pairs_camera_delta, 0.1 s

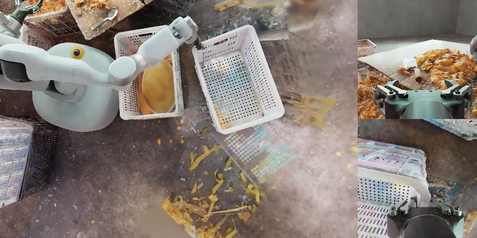R 141 -419 1185, 45 -4 89, -43 -89 17, 20. L -801 -692 1145, 42 -87 25, 91 40 -15, 102. Camera 1438, -14 -3 -99

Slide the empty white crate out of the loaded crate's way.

R: position x=+6 y=+2 z=-9 rotation rx=-2.3 ry=+0.8 rz=-5.3 grip=-20
